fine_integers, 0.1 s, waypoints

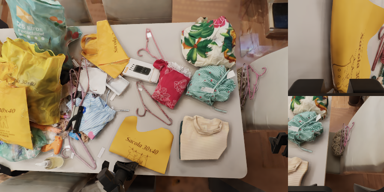R 336 -296 223, 71 1 -70, 3 -100 1, 74. L 209 312 23, 62 -26 -74, 70 -26 67, 8. Camera 319 195 1057, 24 8 -97, 1 -100 -8
33597,-29572,22274,-28972,-480,-12075,7373,20869,31223,2284,20371,14029,5164,792

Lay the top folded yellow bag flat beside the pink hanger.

33587,-29569,22243,-28978,-479,-12058,7373,20779,31518,1992,20337,14186,5265,0
